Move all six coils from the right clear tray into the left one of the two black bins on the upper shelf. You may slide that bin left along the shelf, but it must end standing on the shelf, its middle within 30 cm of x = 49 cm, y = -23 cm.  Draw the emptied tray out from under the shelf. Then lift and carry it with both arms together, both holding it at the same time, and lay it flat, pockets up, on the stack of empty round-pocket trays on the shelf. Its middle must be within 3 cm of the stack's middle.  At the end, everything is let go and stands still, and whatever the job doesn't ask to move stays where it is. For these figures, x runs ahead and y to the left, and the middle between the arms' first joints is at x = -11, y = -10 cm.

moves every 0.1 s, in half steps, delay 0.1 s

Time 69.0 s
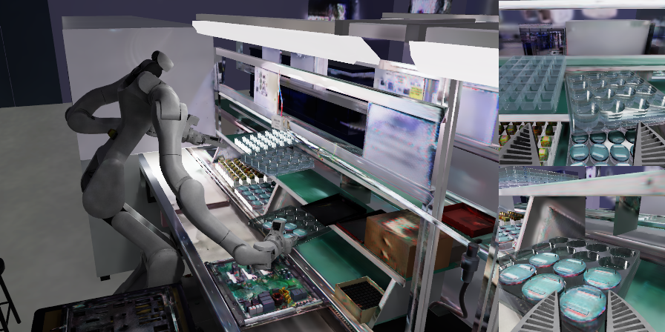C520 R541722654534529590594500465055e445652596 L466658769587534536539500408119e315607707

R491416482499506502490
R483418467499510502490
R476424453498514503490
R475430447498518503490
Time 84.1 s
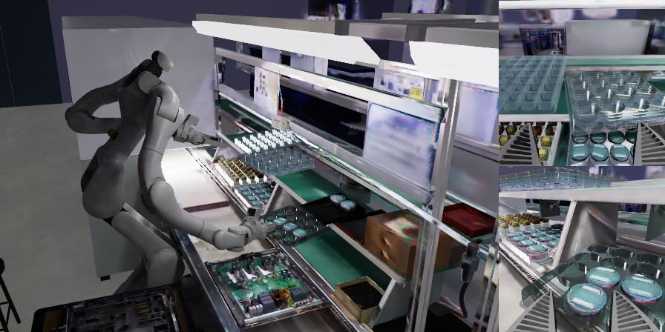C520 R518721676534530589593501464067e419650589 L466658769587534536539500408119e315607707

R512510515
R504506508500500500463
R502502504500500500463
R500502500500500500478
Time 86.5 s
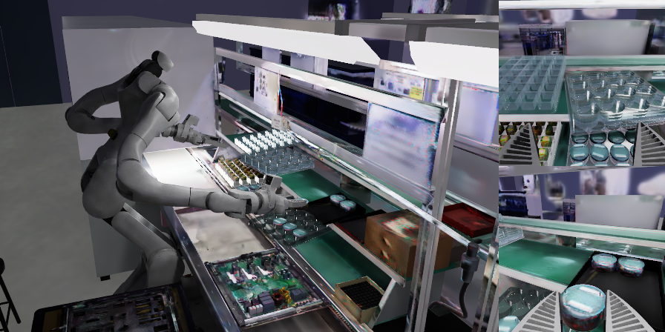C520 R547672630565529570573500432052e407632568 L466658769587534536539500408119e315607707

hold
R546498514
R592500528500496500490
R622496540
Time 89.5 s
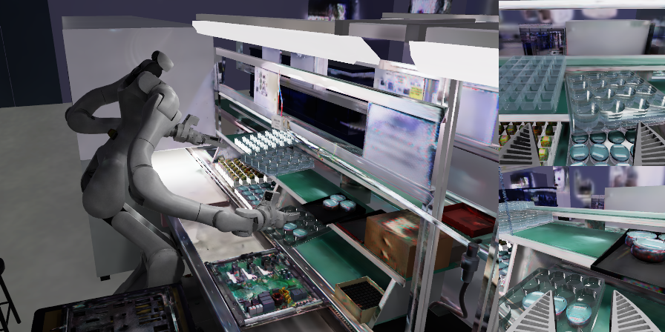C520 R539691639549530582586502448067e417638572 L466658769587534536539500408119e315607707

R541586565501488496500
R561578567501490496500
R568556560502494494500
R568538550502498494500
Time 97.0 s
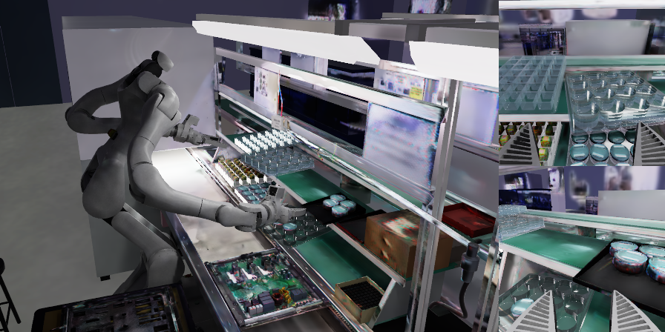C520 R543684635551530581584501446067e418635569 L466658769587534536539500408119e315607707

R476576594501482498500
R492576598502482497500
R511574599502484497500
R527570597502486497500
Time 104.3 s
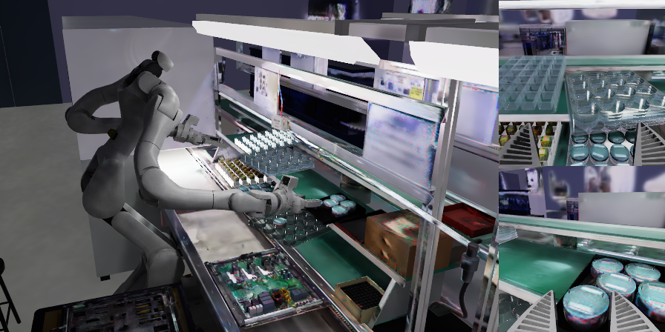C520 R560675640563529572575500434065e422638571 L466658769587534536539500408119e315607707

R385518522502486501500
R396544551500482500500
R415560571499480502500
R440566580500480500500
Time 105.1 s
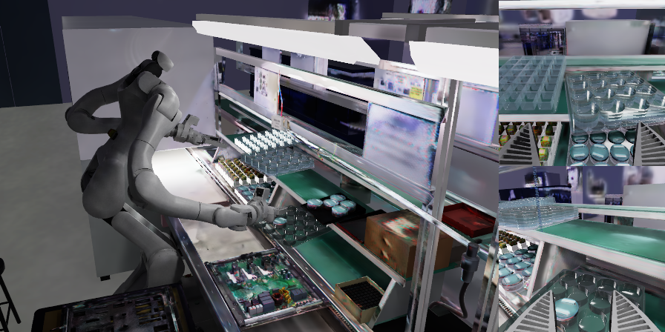C520 R529696664543530585589502455066e414641576 L466658769587534536539500408119e315607707

R509576580501486496500
R518568570502490497500
R525560560502494497500
R522530532
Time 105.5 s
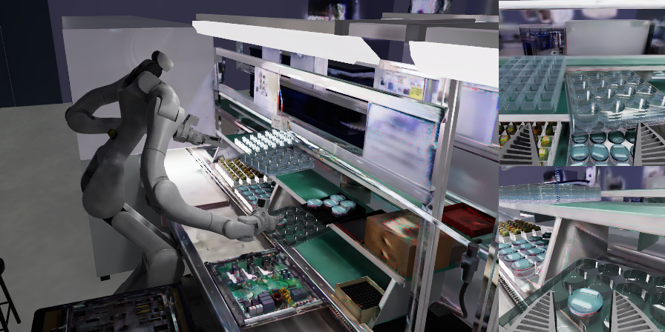C520 R528713680534530589593501464066e423649587 L466658769587534536539500408119e315607707

R515502510
R509496501
R506498499
R506498499
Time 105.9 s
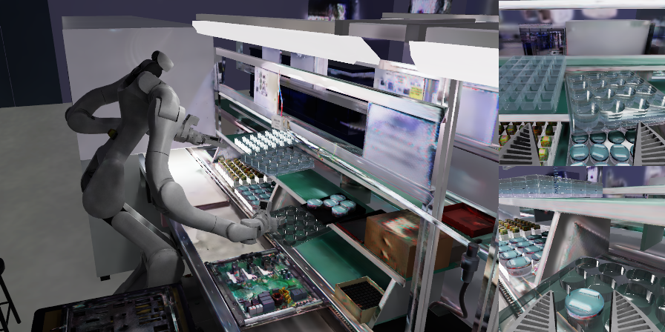C520 R530716683534529590593501464066e427652591 L466658769587534536539500408119e315607707

R504500498
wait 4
R509520518
R519542537
R517538540
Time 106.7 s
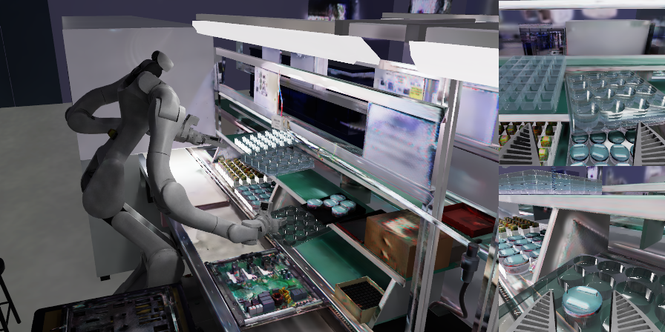C520 R531719684534529589593500464066e429653593 L466658769587534536539500408119e315607707

R516518527
R509510518
R503506509500502500463
R501502506500500500463
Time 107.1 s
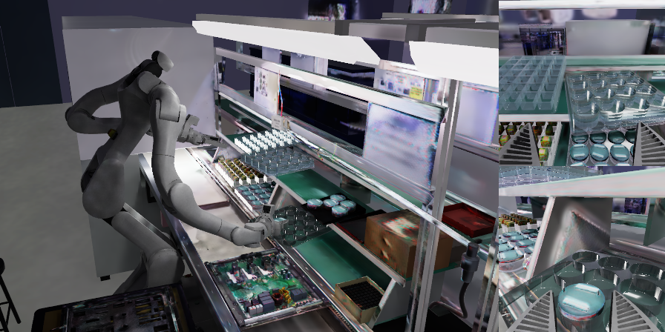C520 R533723689534529589593500464059e433655599 L466658769587534536539500408119e315607707

R498502503499500502479
R496502502499500502479
R496502502502500501479
R496468502
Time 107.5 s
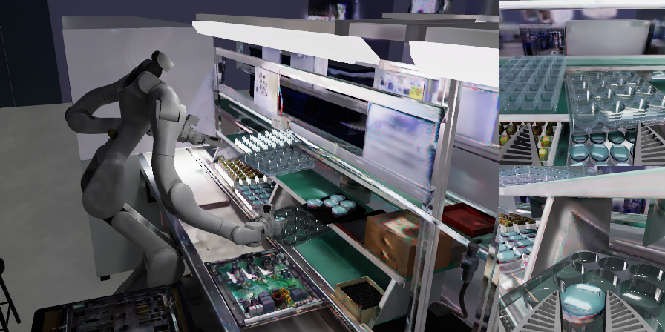C520 R534723689535529589593500464051e432655599 L466658769587534536539500408119e315607707

R496432502
R506416466500506500490
R505424434499508502490
R501438415499510502490
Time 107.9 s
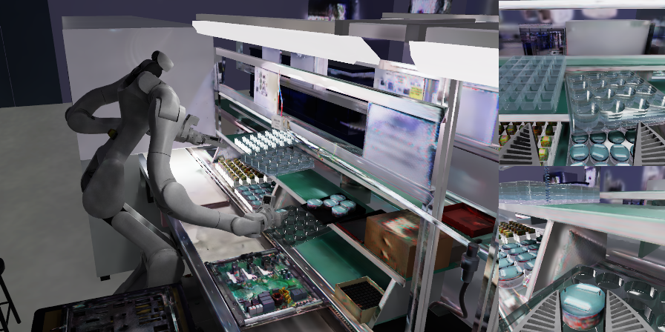C520 R534710686536529589593500462051e428652592 L466658769587534536539500408119e315607707

R499446411499512502490
R498460420501512503490
R496468430501510503490
R499472437501508503490
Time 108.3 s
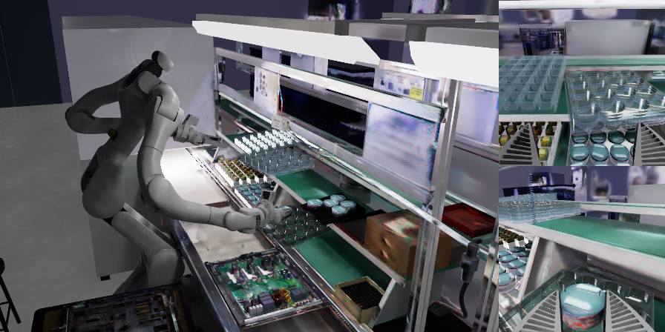C520 R536700670543529586589500455051e420646581 L466658769587534536539500408119e315607707

R502472436500508500490
R503472435500510500490
R504470436502510501490
R506468437502508501490
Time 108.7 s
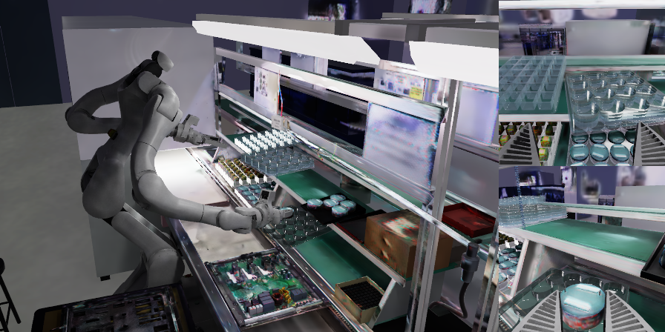C520 R537694656548529582586500449051e415641576 L466658769587534536539500408119e315607707

R507470435502510501490
R509472436502510501490
R510472437501510503490
R515468438501510503490
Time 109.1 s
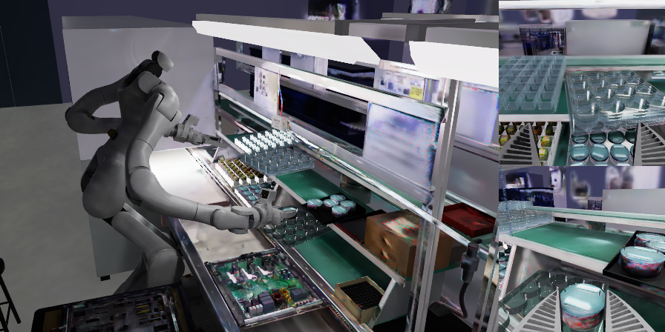C520 R539689643554529579583500444051e412638573 L466658769587534536539500408119e315607707

R514468442500508500490
R523460433500510500490
R533450421502512501490
R543440428502510501490
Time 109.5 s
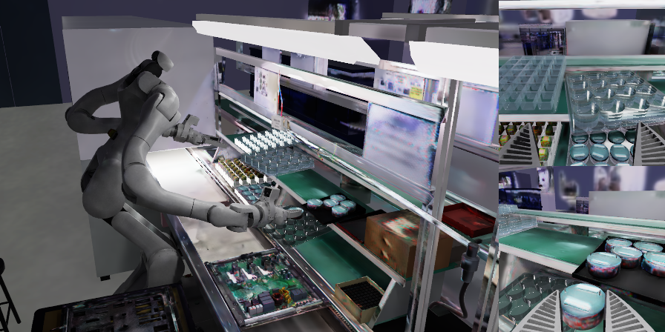C520 R544681630559529575579500438051e411634570 L466658769587534536539500408119e315607707

R549436437502508501490
R532460463
R509488489
hold
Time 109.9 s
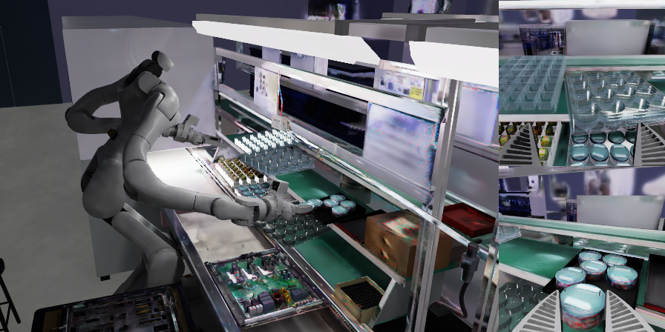C520 R551672620563529572576500435051e414632567 L466658769587534536539500408119e315607707

hold
hold
hold
hold
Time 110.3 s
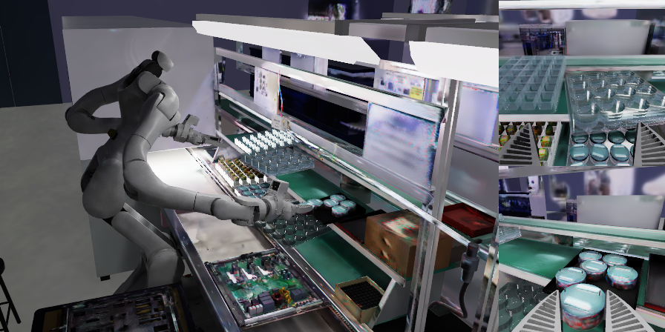C520 R551672620563529572576500435051e415632567 L466658769587534536539500408119e315607707

R547506519
R595512541
R601510543
R588506534
R551512517
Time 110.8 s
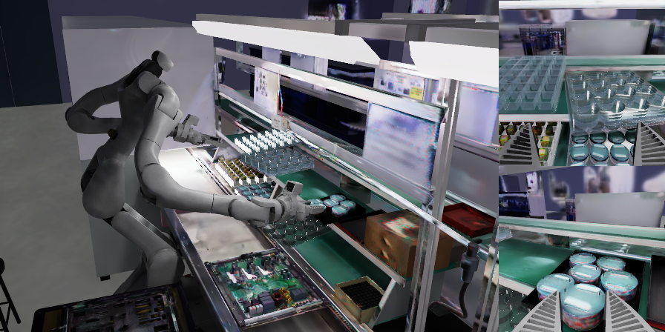C520 R565676626562529573576502435051e426636569 L466658769587534536539500408119e315607707

R523512505
R507506500497502498514
R502500504498500499513
R501500503498500499511
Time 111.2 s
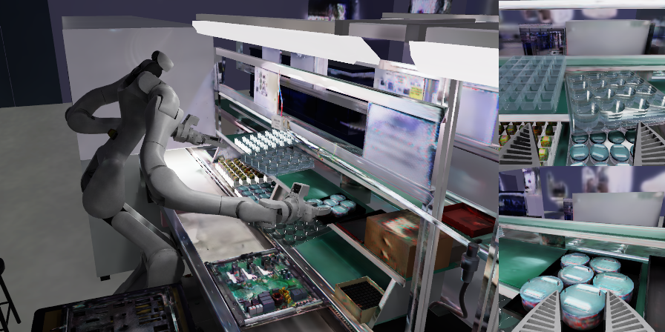C520 R570678628563529572575501434056e431638571 L466658769587534536539500408119e315607707

hold
hold
hold
hold
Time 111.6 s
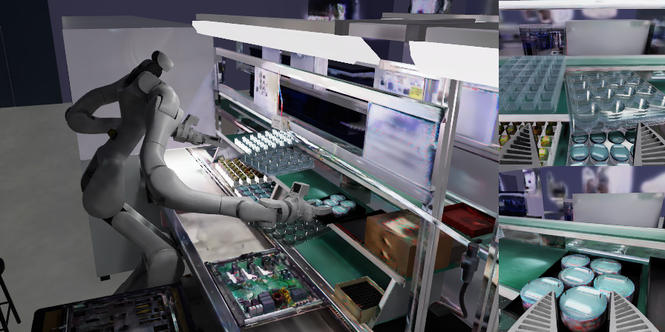C520 R570677628563529572575501434062e431638571 L466658769587534536539500408119e315607707

hold
hold
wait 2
R480486480500500500505 L526528464500504500487
R461472457500500500505 L550554428500508500487
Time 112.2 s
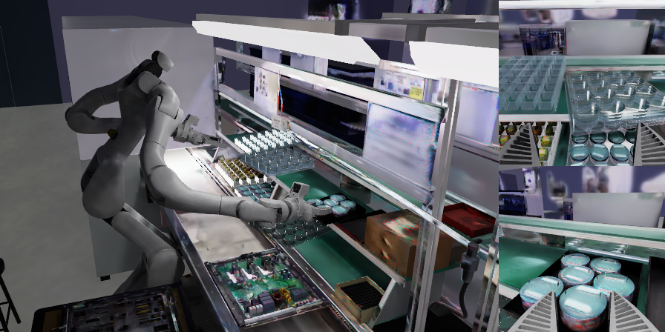C520 R569677627563529572575500434063e430637570 L467659767587535536538500408115e316609707

R429486470501492503500 L562562414501512498480
R406506493501486503500 L564560415502512497487
R407524517502482501495 L564560415502514497480
R414540532500478500495 L564558415502516497487
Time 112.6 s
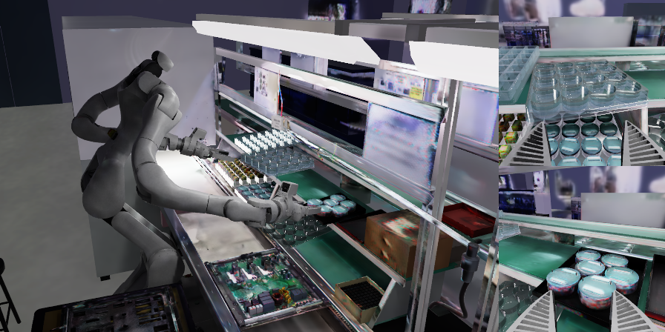C520 R556675623558530575579500439066e423634567 L479672750590534529531499405087e321620711

R429556546499476502494 L565558413502516497479
R445560554499476502500 L565558413502516497487
R462558564498478499500 L566558414502518497490
R475558567499478497500 L566560414502518497500
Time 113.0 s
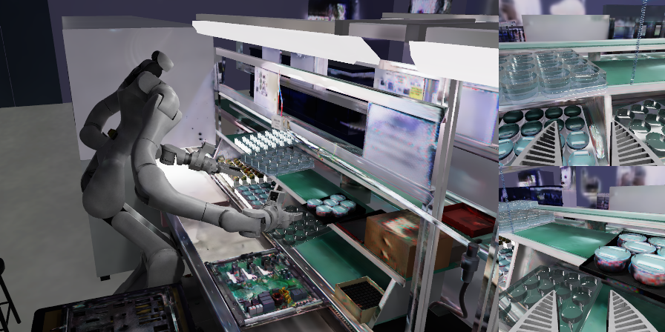C520 R541687633545532584588501453059e422636569 L491685731593533518519499402061e330632714

R485558569499478497500 L566560414502518497500
R498556568499480497500 L568560416502516497500
R508552570499482497500 L569562418502516497500
R515554572501482498500 L569562421502514497500
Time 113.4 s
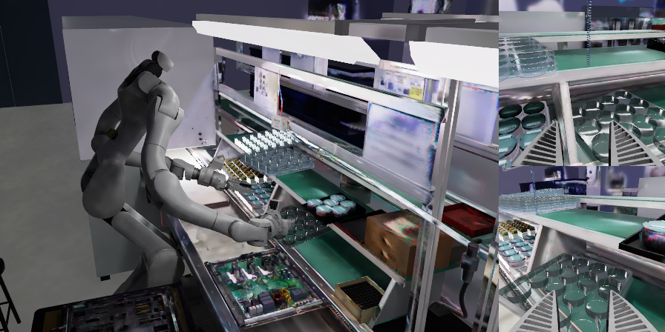C520 R536702647531533589594501467059e431643576 L503698713595531506507499400058e342643716

R523552573502484497500 L568564423502512497500
R535550574502488497500 L571566422501512496500
R539536564502492497500e576516560 L561556440501510496500
R537524553502494497500e569508551 L551544455502506497500
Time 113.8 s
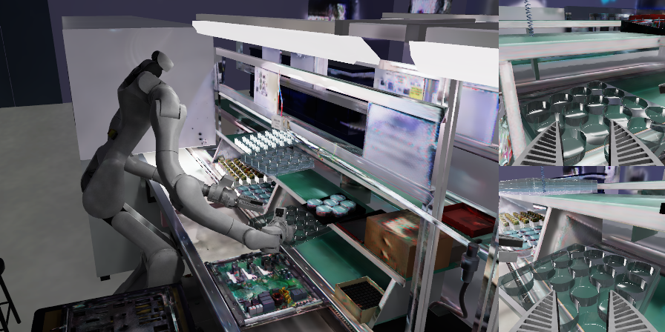C520 R538715661521534592597502477059e444649588 L515713696595530498498499400058e357652717

R531504525 L530522477
R517492511 L514502493
R501496503 L504496501
hold
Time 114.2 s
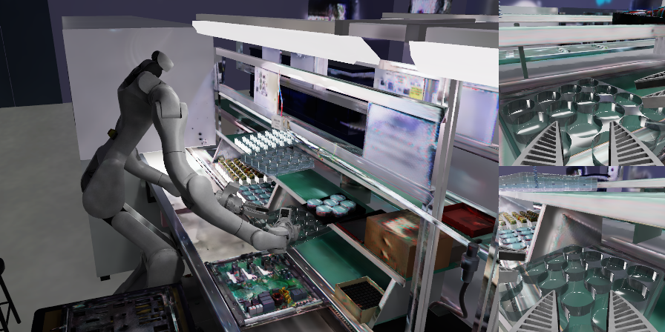C520 R543717665520533592598501478059e452650595 L520717692596529496496500400058e366655718

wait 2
R500530522 L519528503500502500500
R504562541500502500500 L536560507500504500500
R507548536 L531552511
R513522520 L518528505
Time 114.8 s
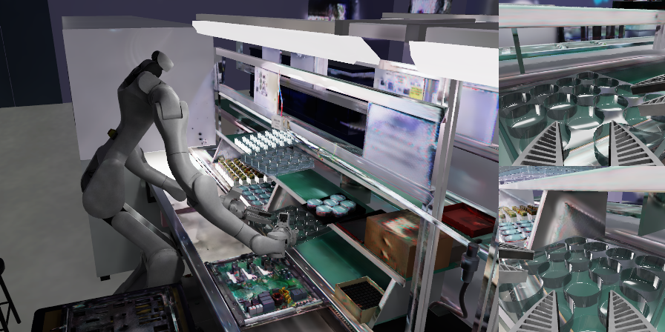C520 R542725669520533592598501478059e456651601 L524724692595529495494501400058e371656720

R509508508501500498460 L508512503498500499460
R506500506501500498460 L504504505497500501460
R503498502501500498460 L501500506499500502462
R499500502500500500474 L500500500500500500475
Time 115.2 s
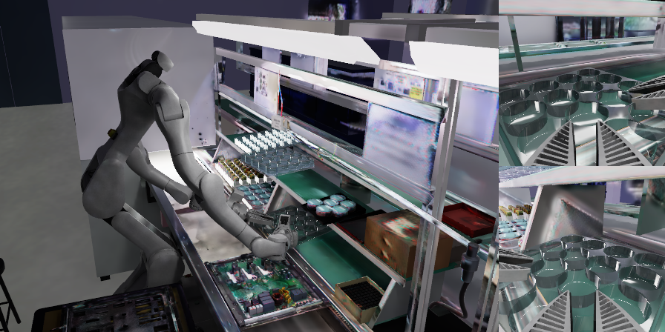C520 R543727671521532592597500477026e460651607 L526727693595529494494501400026e375657721

R496500502500500500474e494500491 L499500502498500499475
R496502499500500500474 L498502499500500500475
hold
hold
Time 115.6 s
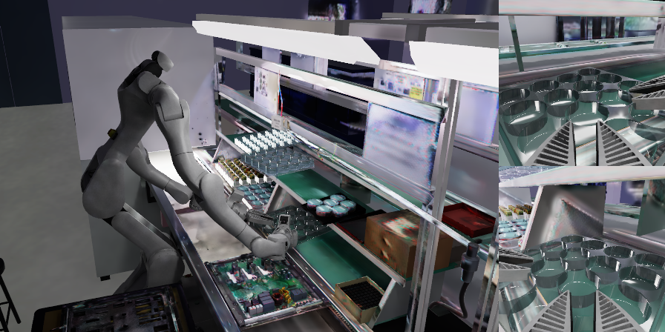C520 R543727671521532592597500477026e460651606 L526727693596529494494501400026e375657721

hold
hold
R486484493500504500490 L492482494499504502490
R474466485500508500490 L482466488499508502490
R435466464501516503490 L452462471498516499490
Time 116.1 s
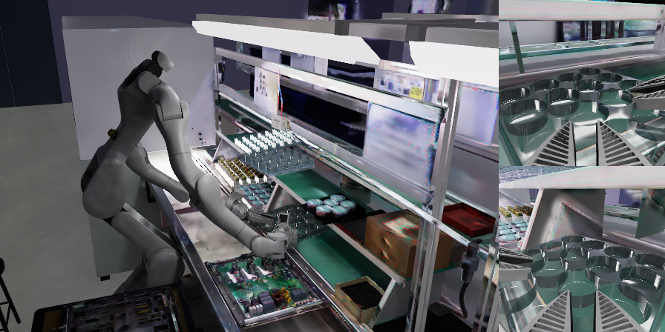C520 R543724671523532592597499476026e453651601 L525724693595529493493501400026e373657721

R409474449499520504490 L430470461500522500490
R391480444499520504490 L414474455499522502490
R388478448499516504490 L410474455498520503490
R385476450499510504490 L398472454498512503490
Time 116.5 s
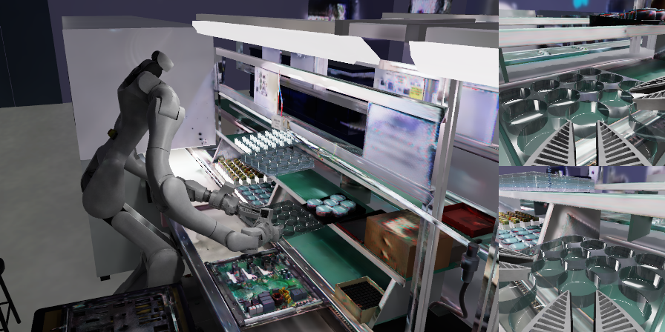C520 R528716663535532588593499464026e427646581 L513716687594528481480501402026e360653724

R384472454499506504490 L393468455499506502490
R385468457 L390466456500504500490
R383464459501504503490 L389462458500506500490
R393452491 L397450489
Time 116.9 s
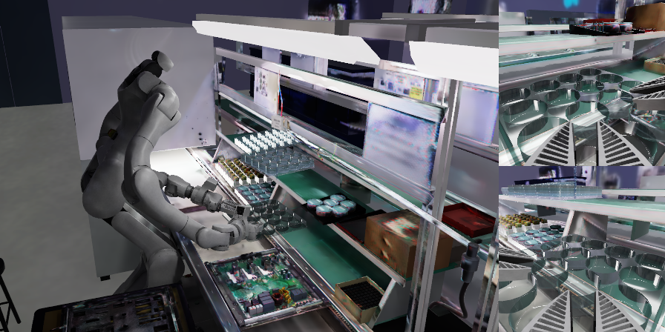C520 R507710654538532587592499460026e407633570 L494710679593528477476501403026e343644724

R402438524 L405438521
R426430561 L424430557499498502490
R442430584501496503490 L440430580
R454426594 L449428588498496503490
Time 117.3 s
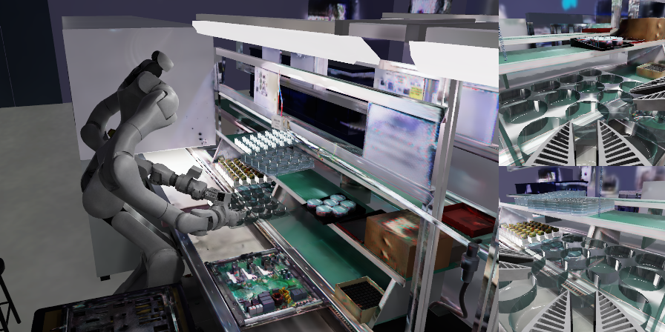C520 R491697661539532587591500459026e393620565 L478696687593528477476501403026e327630728

R456426596499496502490 L451426588
R457426594499496502490 L451428588499496502490
R459428595499496502490 L453428586
R459428595499496502490 L451430588499496502490
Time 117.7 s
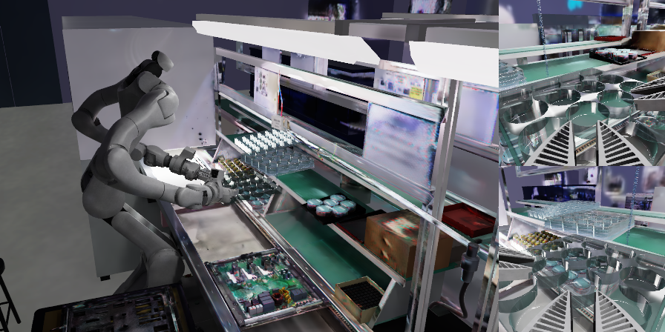C520 R483681681536532588593500462026e389614564 L470681706594528479478501402026e317613736

R460428596500496500490 L451430588
R460442596 L453444589
R465454597500496500490 L458456589499498502490
R469470594 L461472587
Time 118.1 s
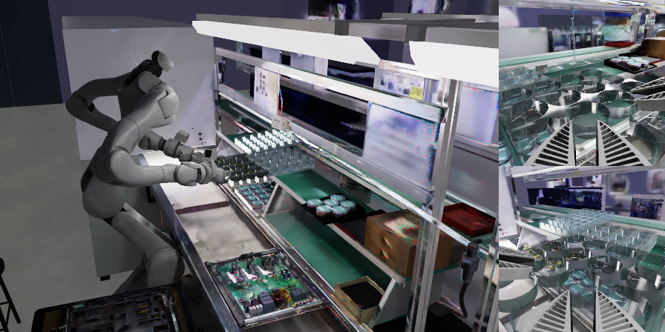C520 R474669701534533588593501464026e389615565 L461668726594529481480501402026e311595740

R472480592 L465484585
R488490554 L479494546
R502492518 L494496513
R503496502
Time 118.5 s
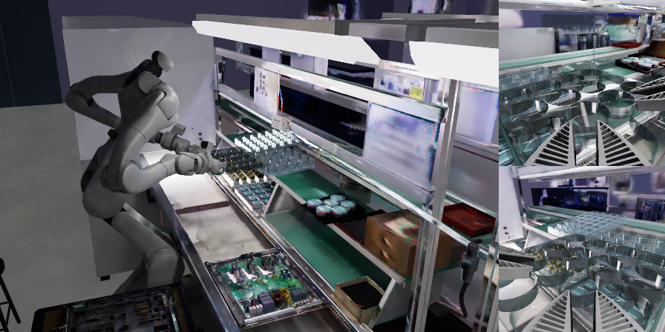C520 R469666715533533589594501465026e393624569 L456665739594529482481501402026e310588743

L498498496
L499498494
L499498494
L498500496
L498500496
R541500522 L538500518
R581500544 L577500539
R604494557 L598496551
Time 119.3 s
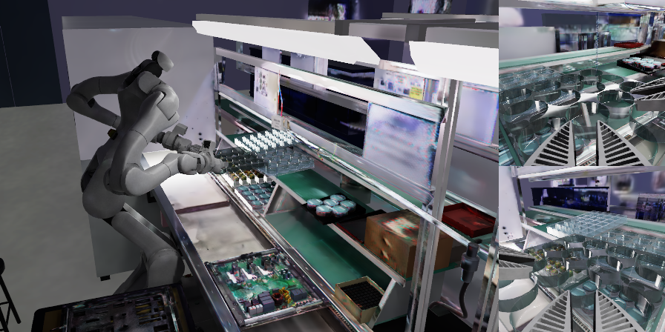C520 R473666717532533589594501466026e396630572 L460666742594530482481500402026e312591745

R607492559 L602492553
R607492559 L602494553501500498490
R607494559 L602494553
R606494561 L601494557
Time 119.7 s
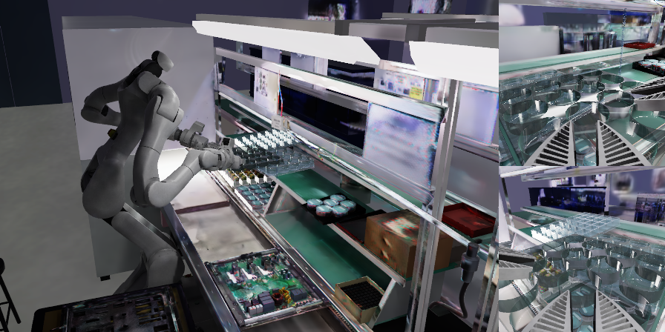C520 R492666729532533589594501466026e412648588 L479666753594530482482500402026e321605757

R605494562501500498490 L600494559501500498490
R603496566 L597496560
R602498567501498498490 L595496563501498498490
R601500569 L595498563
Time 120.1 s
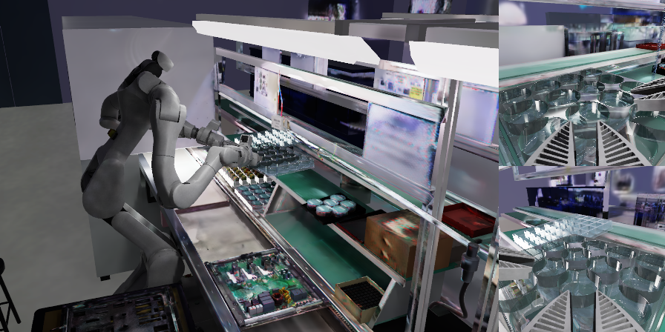C520 R511667741531533589594501467026e430656604 L497667766594530483483500402026e335615769

R599500568501498498490 L595498563501498498490
R580500553 L576496548
R559498537 L556498535
R531506518 L531504515
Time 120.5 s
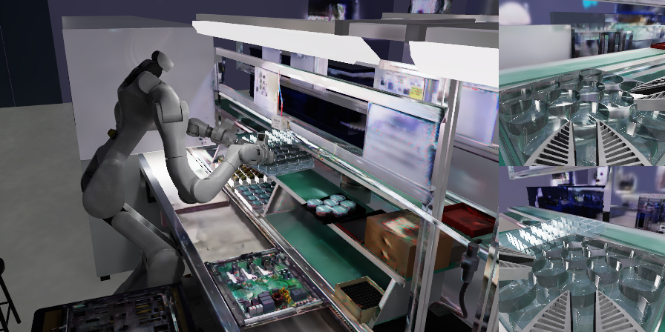C520 R527669753530533589595501468026e445657616 L513669777594530485484500401026e349622777

R514510507 L512508503
R504508501501500498524 L503506499501500498525
R503504499500500500524 L499502497501500498525
R503502499500500500522 L501500496500502500522
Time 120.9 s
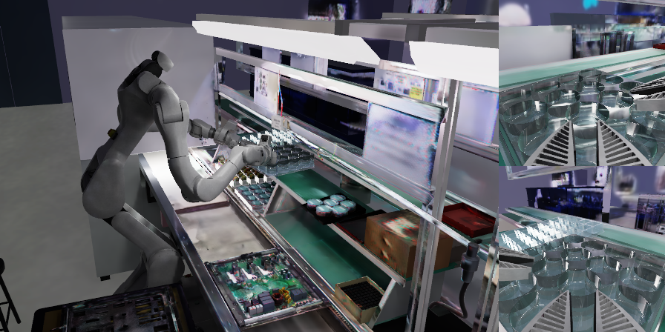C520 R530670754530532590595500468036e447657618 L515670778595529485484500401036e352623778

hold
hold
hold
hold
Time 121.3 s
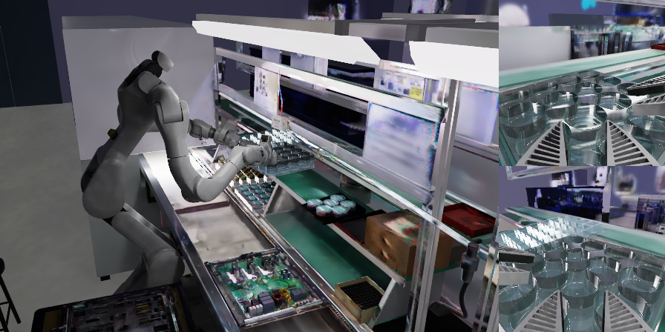C520 R530671754530533590595501468049e447657618 L515670777594529484483500401048e352623778

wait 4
R494478498507500497506 L494480498498500492507
R489458495515500496506 L488460497497500483507
R454468479512500496512 L451470484498498489513
R417490466504500501510 L417490474499498497510
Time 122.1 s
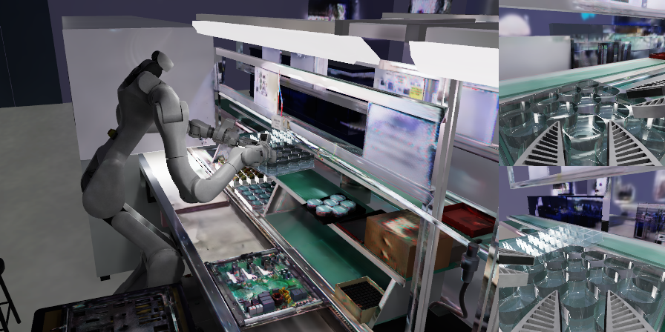C520 R528665754531527591595500468056e443657615 L513665777596523484484501401056e349623775

R400500460501500503513 L397504460499500502514
R403506455499502502509 L395508459499502502510
R404508453497502501513 L395506459497502501513
R400506455499500502510 L396504462497500501509
